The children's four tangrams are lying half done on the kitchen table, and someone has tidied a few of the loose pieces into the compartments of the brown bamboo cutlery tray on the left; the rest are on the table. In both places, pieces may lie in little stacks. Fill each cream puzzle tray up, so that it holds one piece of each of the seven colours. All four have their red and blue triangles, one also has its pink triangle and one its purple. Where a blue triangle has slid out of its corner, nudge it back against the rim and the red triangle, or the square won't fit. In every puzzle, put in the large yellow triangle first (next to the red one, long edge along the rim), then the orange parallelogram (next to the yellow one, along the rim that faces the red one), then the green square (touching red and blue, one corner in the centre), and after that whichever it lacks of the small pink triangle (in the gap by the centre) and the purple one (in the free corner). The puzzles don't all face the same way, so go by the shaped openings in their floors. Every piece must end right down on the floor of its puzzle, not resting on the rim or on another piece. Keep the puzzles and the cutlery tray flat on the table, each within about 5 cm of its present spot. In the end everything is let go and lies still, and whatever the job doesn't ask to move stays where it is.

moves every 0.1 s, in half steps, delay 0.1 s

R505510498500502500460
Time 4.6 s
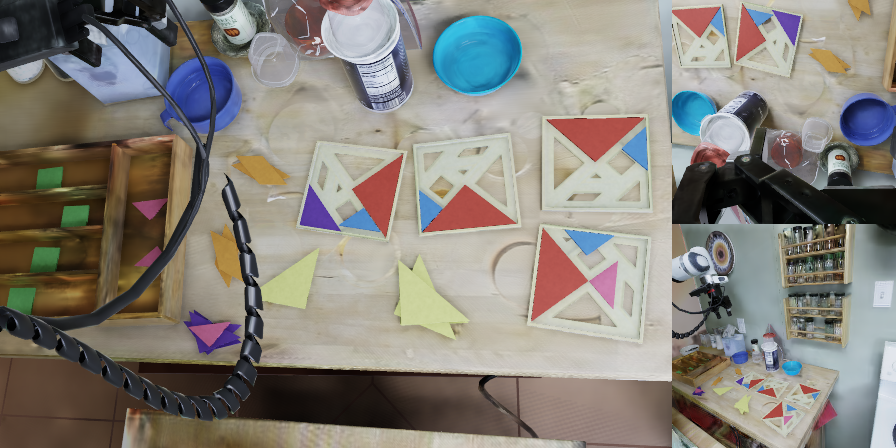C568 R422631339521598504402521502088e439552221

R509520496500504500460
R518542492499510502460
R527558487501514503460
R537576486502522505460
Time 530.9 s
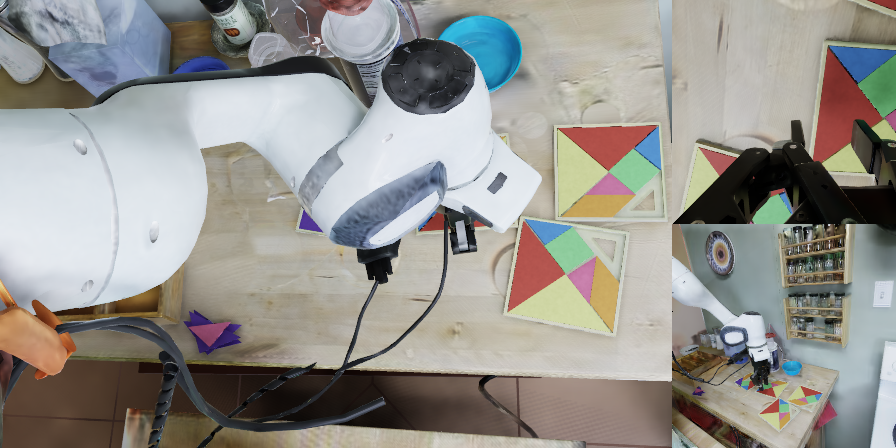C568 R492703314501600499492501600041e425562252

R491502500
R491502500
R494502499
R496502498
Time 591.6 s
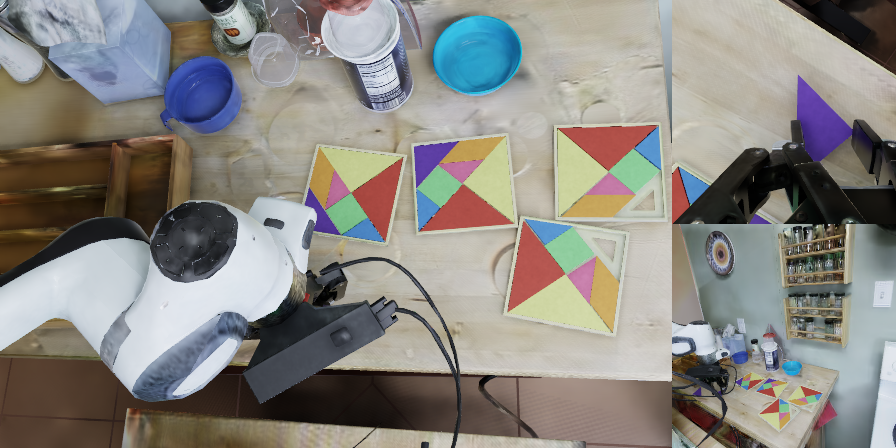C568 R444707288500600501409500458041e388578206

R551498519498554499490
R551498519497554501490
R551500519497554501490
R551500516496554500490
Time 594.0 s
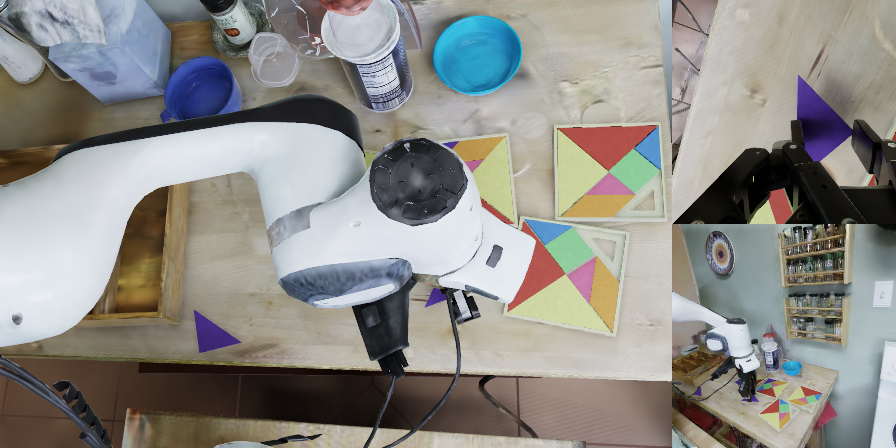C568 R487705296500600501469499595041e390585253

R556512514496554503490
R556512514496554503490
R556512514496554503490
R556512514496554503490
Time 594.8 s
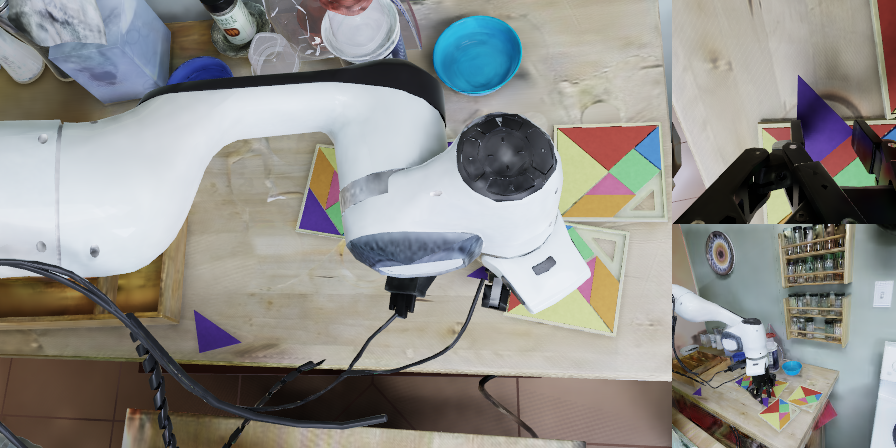C568 R505705299501600501529499596041e399590270

R565516515498554504490e560518557
R567516515498556504490e564518557
R568516516498556504490
R575516517498556504490
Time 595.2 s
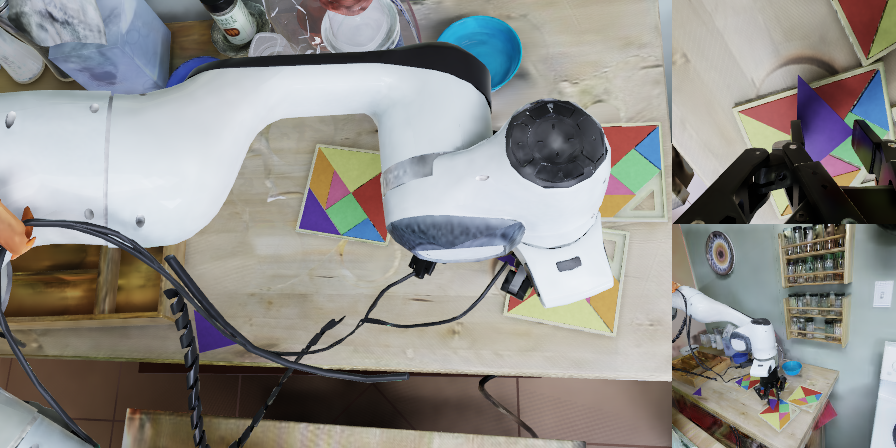C568 R514706301501600501555498584041e406593277

R576516518498552504490
R556518514497538505490
R550518513497532505490
R543520512497528505490
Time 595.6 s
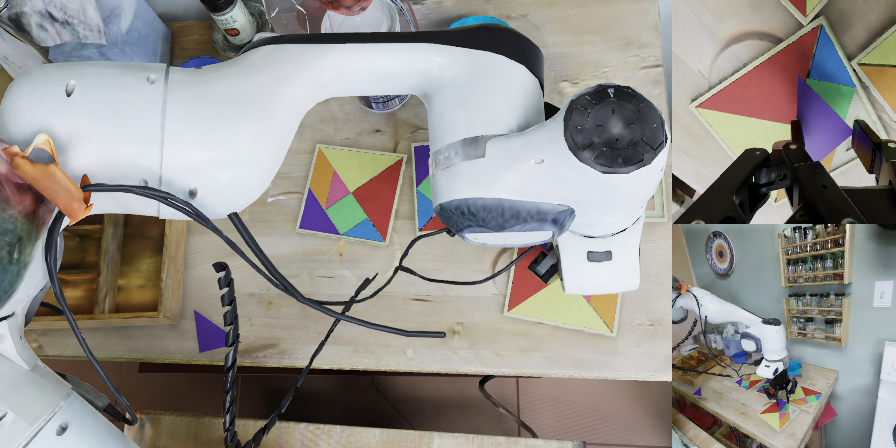C568 R524706303502600501574498568041e413596283

R542520511498526504490
R534518509498520504490
R528520506499516506490
R524520506499512506490
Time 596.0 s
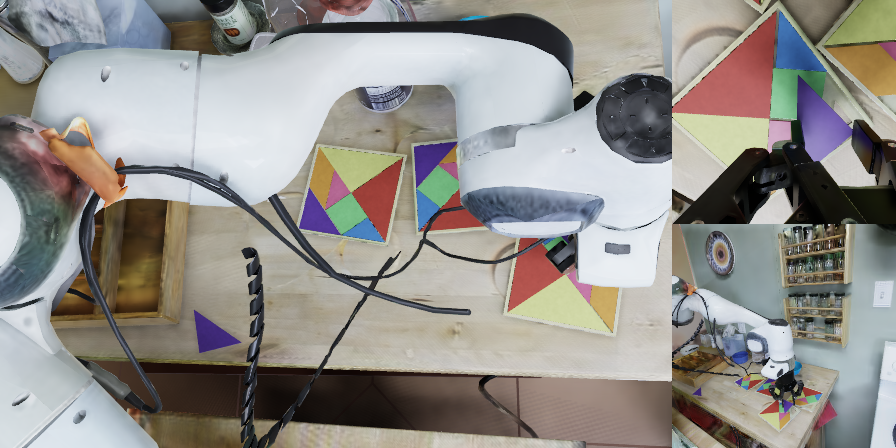C568 R530706304502600501581498558041e418598286

R521522507499512506490
R521522507499512506490
R517520507500508504490
R513524505500506504490
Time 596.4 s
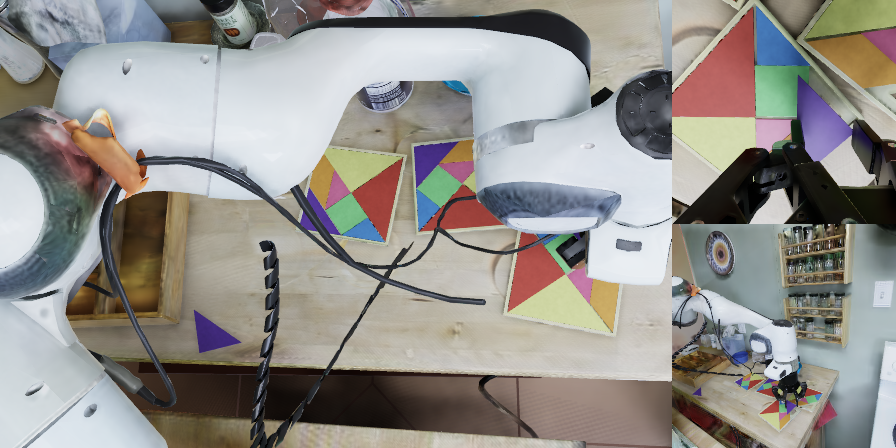C568 R533707305502600501584498554041e420599288

R509528505500504504490
R505526503
R506522501
R506518501
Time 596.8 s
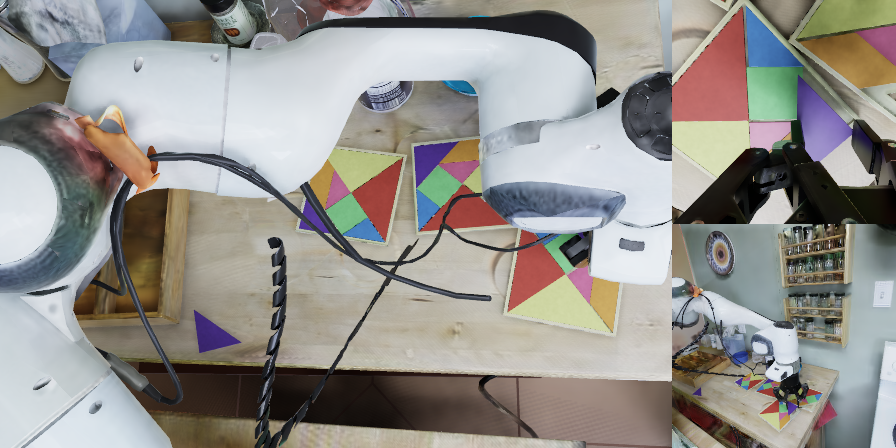C568 R534708305502600501585498552041e421600289

R505516503
R504516502
R504516502
R504514502
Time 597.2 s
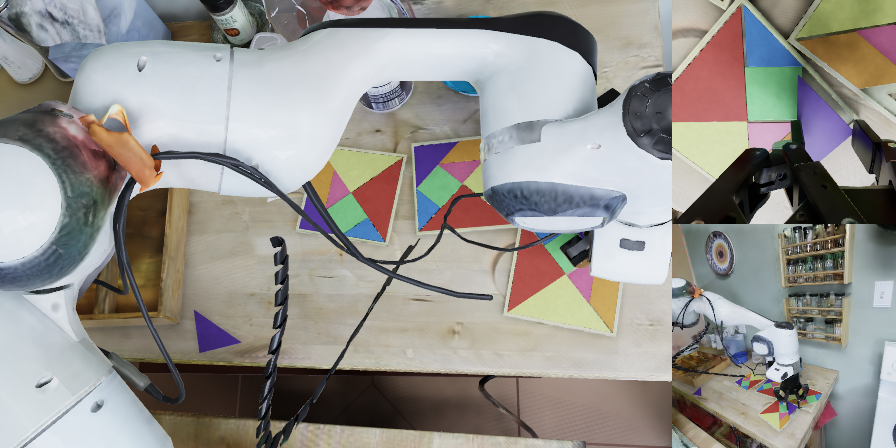C568 R534709305502600500585498552041e422601289

R504508502
hold
hold
R495498502
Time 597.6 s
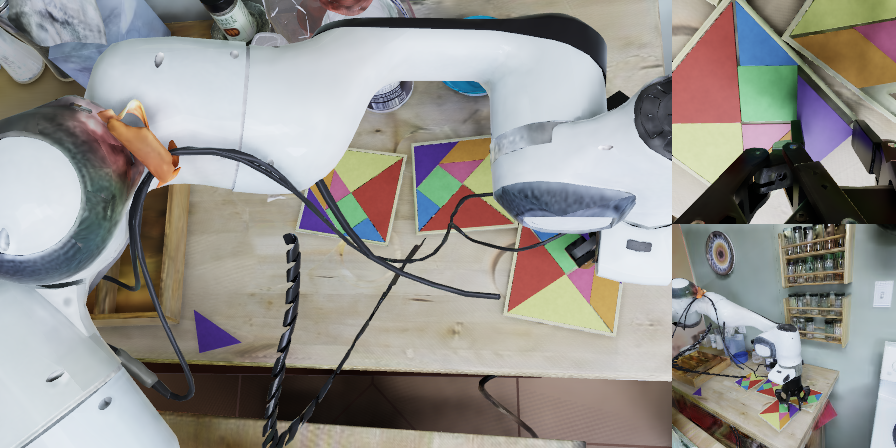C568 R535711305501600500586499552041e424601290

R493498501
R494498499
R494498499
R494498499
R494498499
R496498500
R496498498
R496498498
R497498496
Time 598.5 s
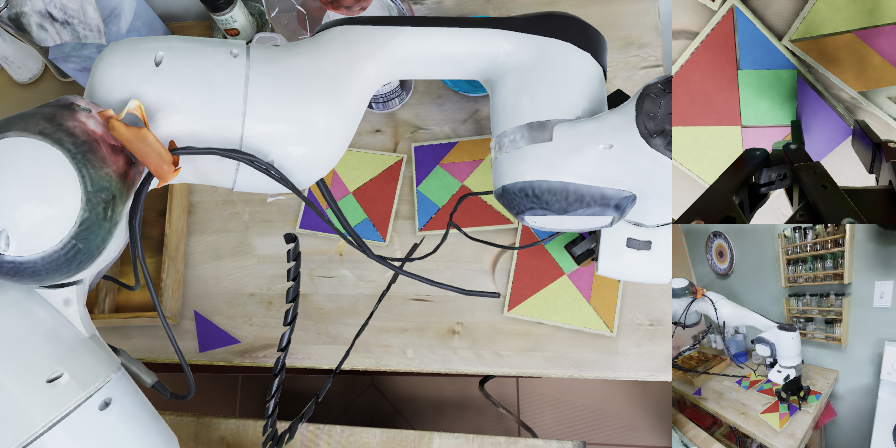C568 R535711306500600501586500552041e424601290

R498498495
R498500495
R498498495
R500498496
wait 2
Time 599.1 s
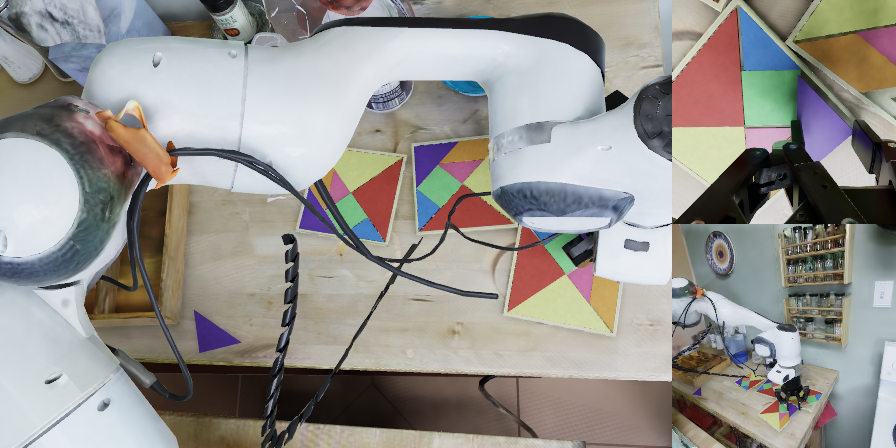C568 R534711305500600501586500552041e424601290

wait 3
R502504501
R501510503
R501512503
R501516503
R501516503
R501516503
R504514502
R504512502
R505512503
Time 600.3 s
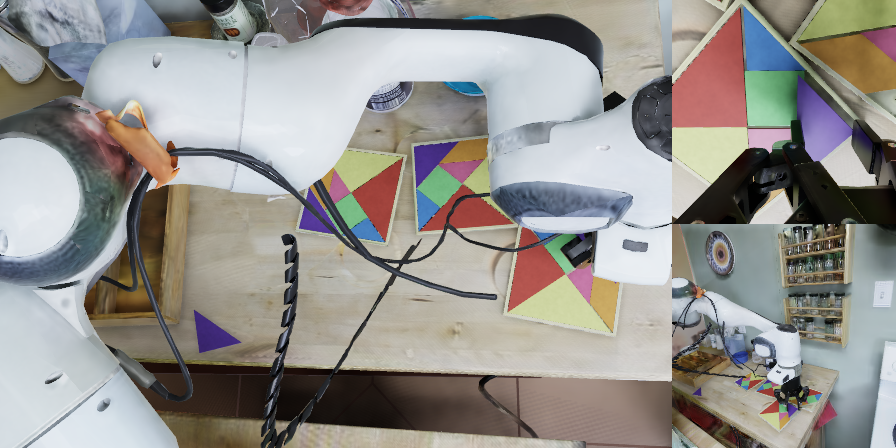C568 R533711305499600500585501552041e424601290

R508508502
R508506502
R508504502
R506502501
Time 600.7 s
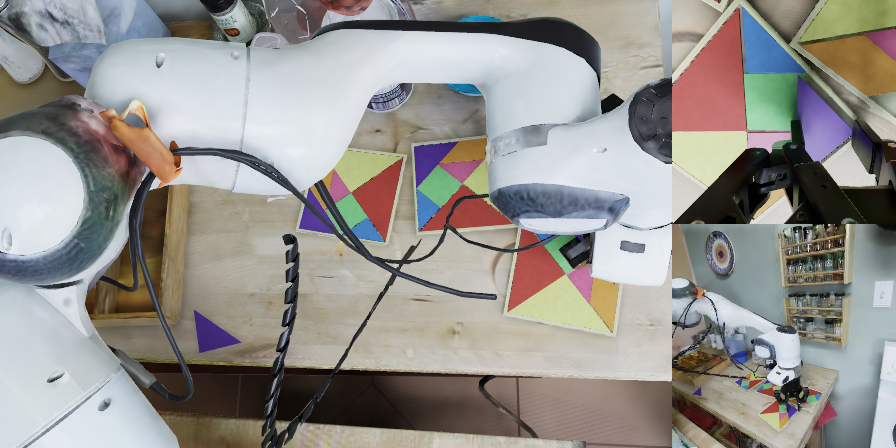C568 R534713305500600500586500552041e424601290

R504500502
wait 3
R504500502
R504500502498496499490
hold
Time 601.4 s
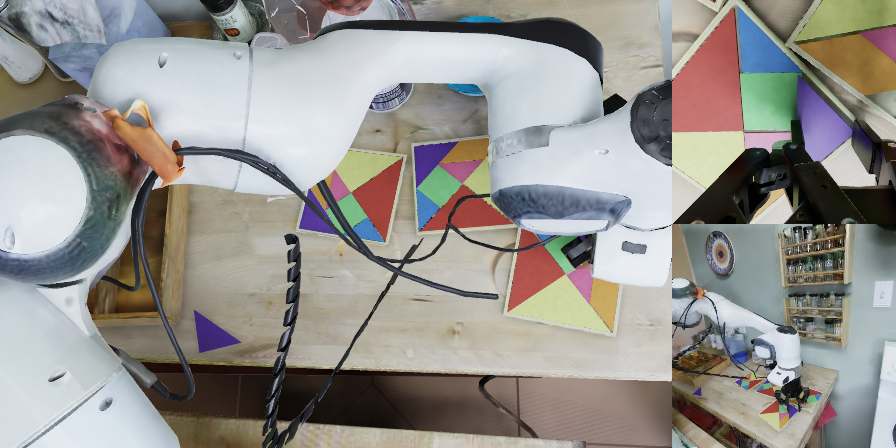C568 R534713305500600501586500551041e424601290

hold
hold
hold
hold
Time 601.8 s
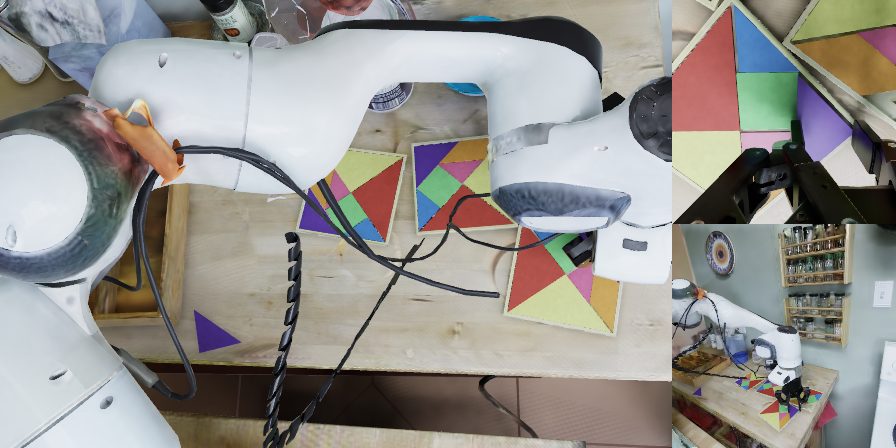C568 R535713306501600500585499552041e424602290

hold
hold
R497500501
R496502500
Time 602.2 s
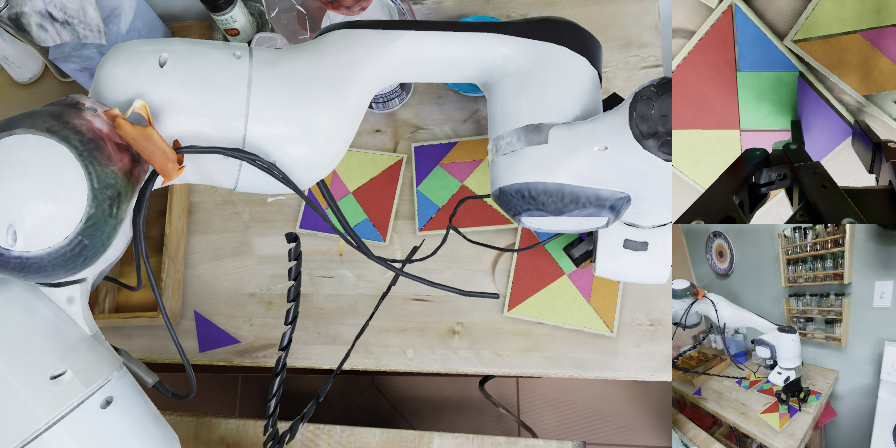C568 R535713306501600500585499553041e424602290

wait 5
R498500499501500503514
R500500500501500503506
R500500500501500503506
hold
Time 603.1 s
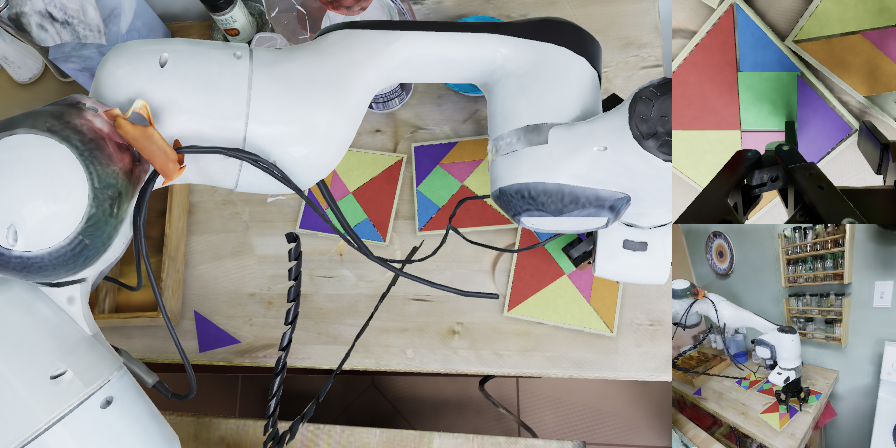C568 R535713305500600500585500553048e424602291

R501500503
R504500505
R505498507
R508498507
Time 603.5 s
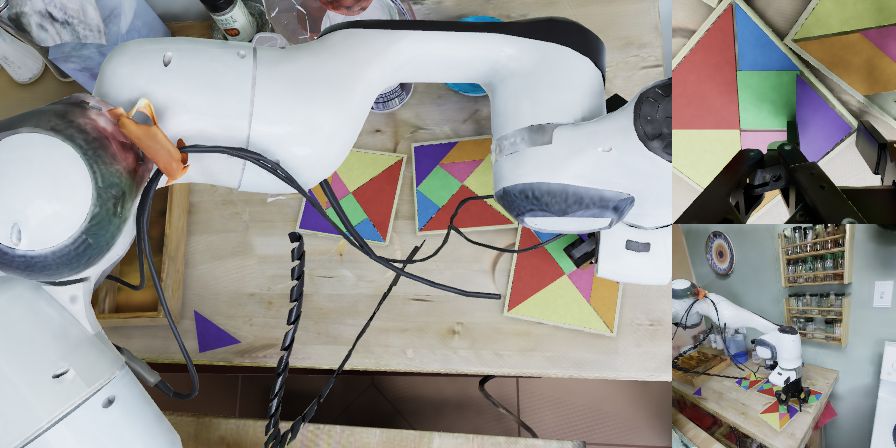C568 R535713306500600500585500553047e425602291

R506498506
R506500506
R505500503
hold
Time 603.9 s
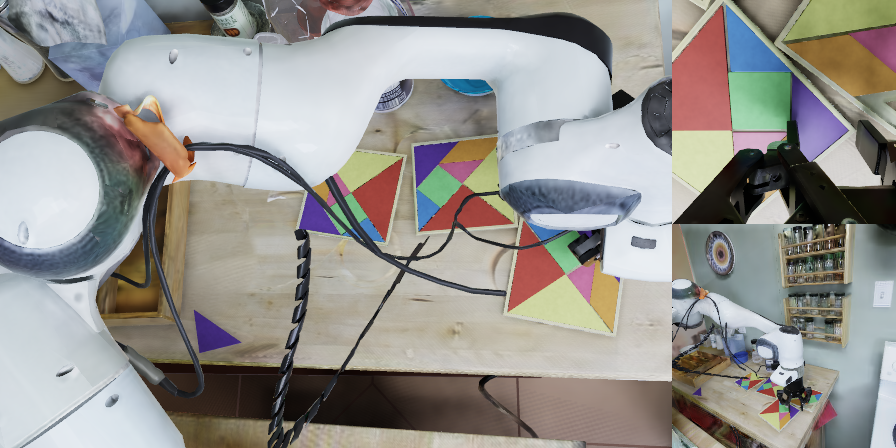C568 R536713307499600501585500553047e426602291

hold
hold
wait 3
R499500497
R499502497
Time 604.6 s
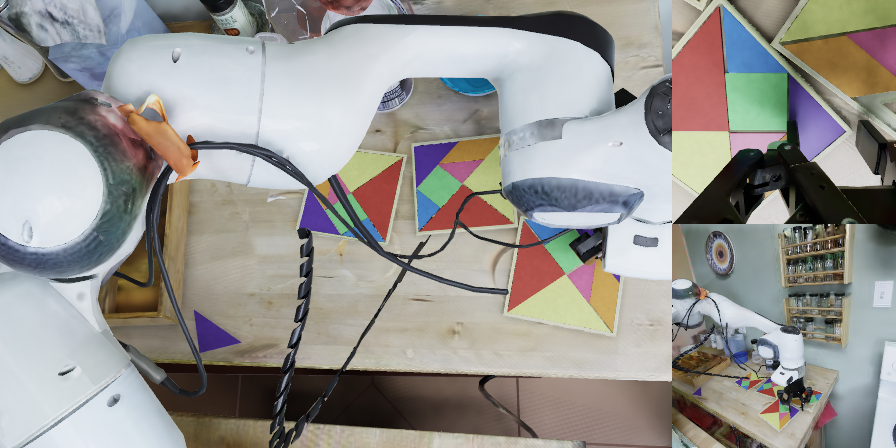C568 R536713307499600501585500553047e427602291

hold
R500504500
R500504500
hold
hold
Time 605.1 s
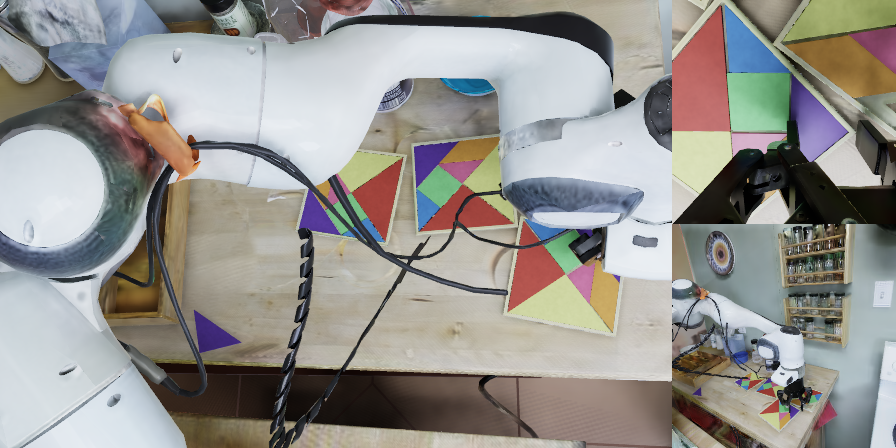C568 R536713307499600500585501553047e427602291

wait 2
R503492499
R503484499
R502478501499496497460
R504470502499492497460
R503470506501478498460
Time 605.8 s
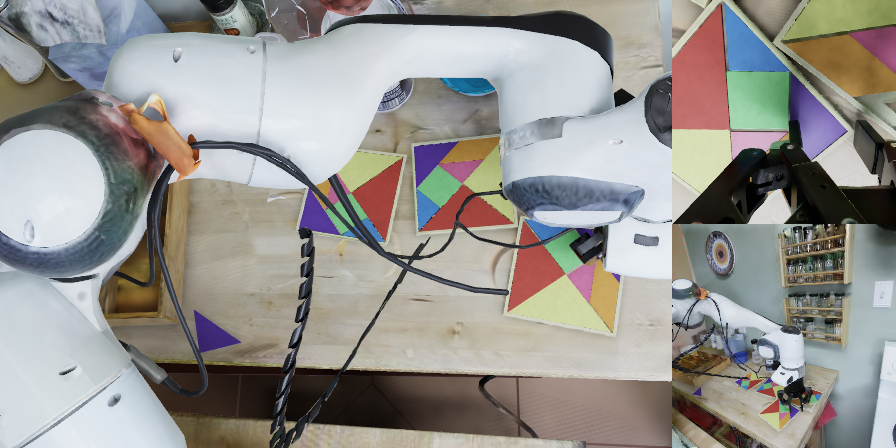C568 R536713307499600500584501554039e427602291

R502472508503464499466
R501478512502456501475
R501480512502450501484
R500482513502448501493
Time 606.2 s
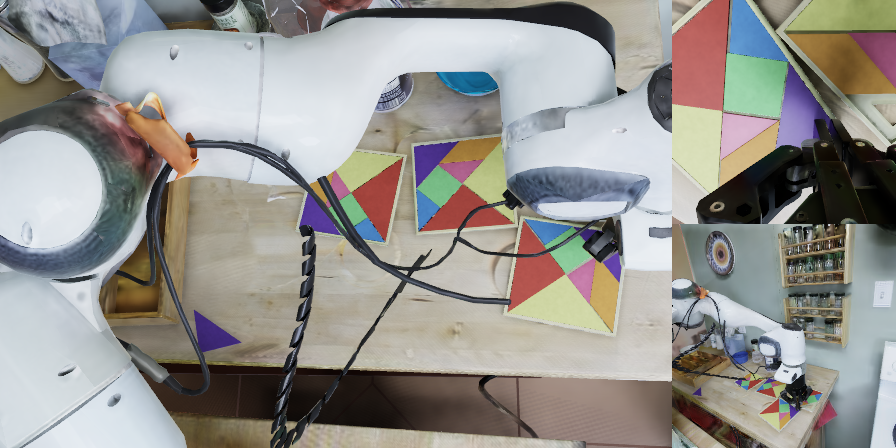C568 R538711308501600499574500567003e427602291

R501484514504446502500
R502486513503446504500
R504488514503446504500
R502490513504446505500
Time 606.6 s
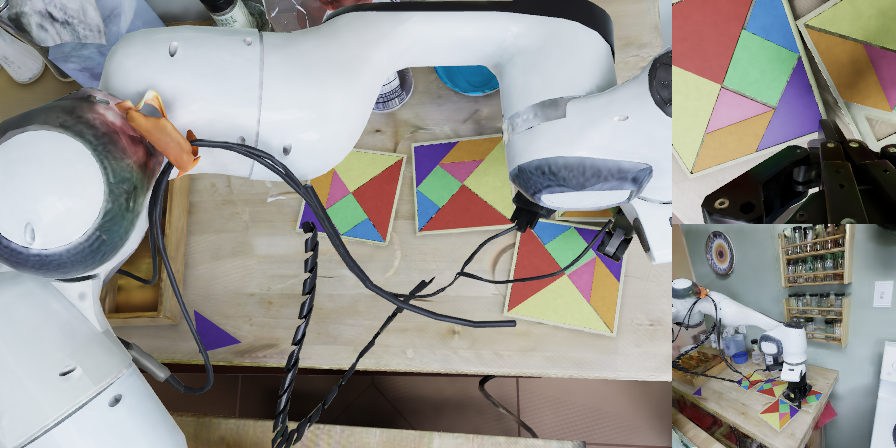C568 R539710309501600498554501584000e428601291

R501494514504446505500e523464487
R499496515505446503500
R500496516504446502500
R502494517504446500500
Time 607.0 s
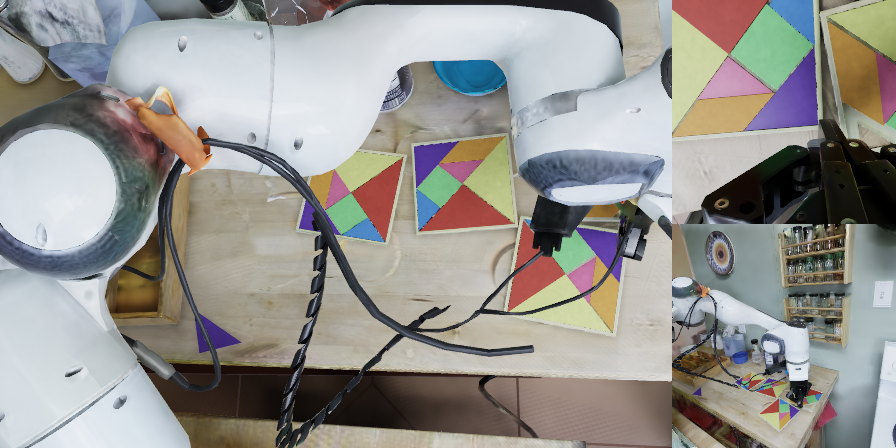C568 R540710310500600498530502596000e430600291

R502496517504446500500
R503496515504446500500
R504498514504446500500
R504498514504446500500
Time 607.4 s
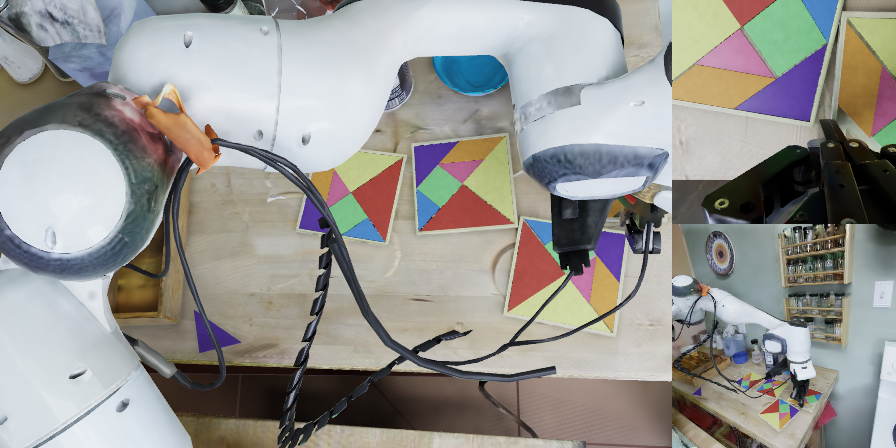C568 R540709312500600498503502600000e432598291

R504498514504446500500
R505496516503446499500
R505496516503446499500
R505498516503446499500e524468486
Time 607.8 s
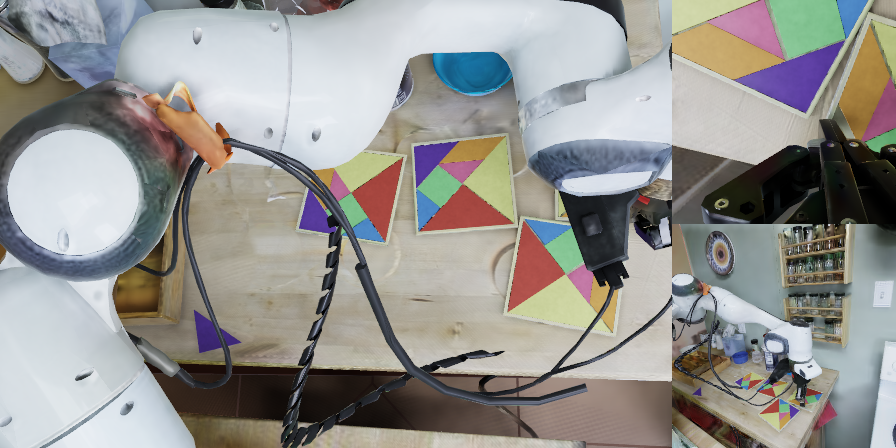C568 R541710313500600498476502597000e434597290

R505498516504446500500e525468486
R505500516504446500500
R507498517504446500500
R507498517504456500500
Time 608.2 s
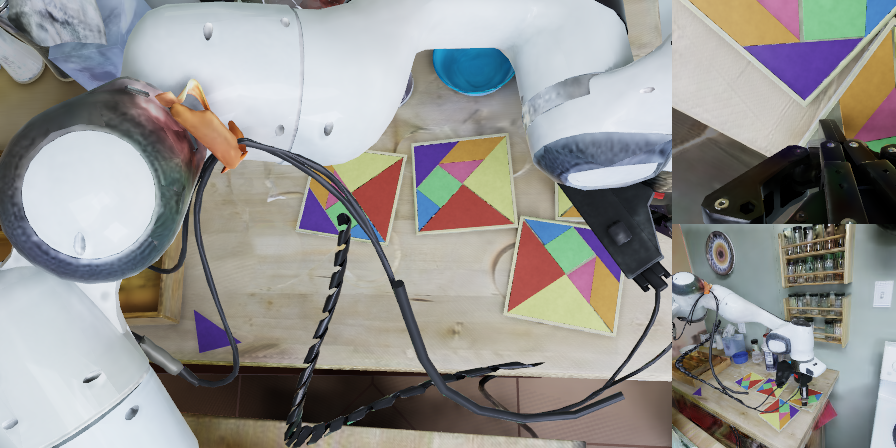C568 R543710315500600498451502587000e436596290

R506500519504464500500
R503500515503478499500
R501500510503488499500
R499498506503492499500
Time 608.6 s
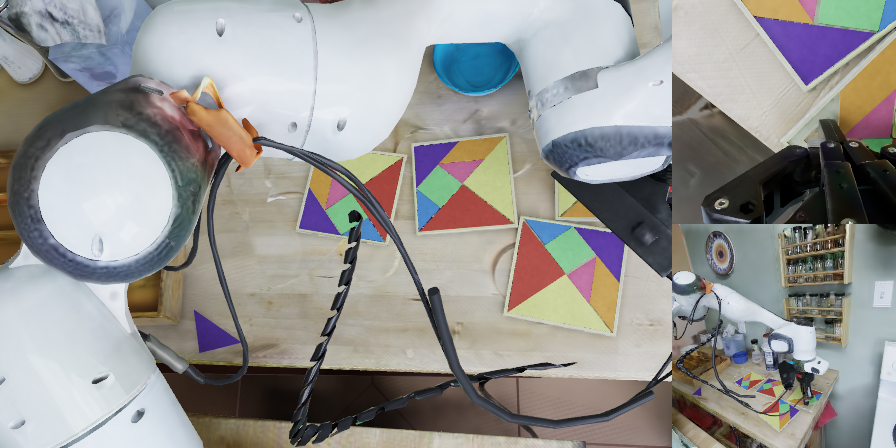C568 R544710317500600498437501578000e438595290

R498498504
hold
R496500503
R496500500
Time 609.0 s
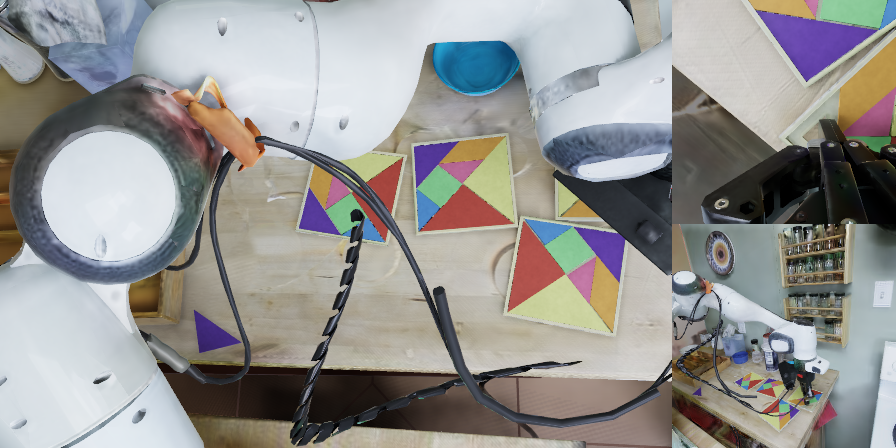C568 R544710317500600499436501577000e439595290

R496500500
R496500495
R497500494
R497502494
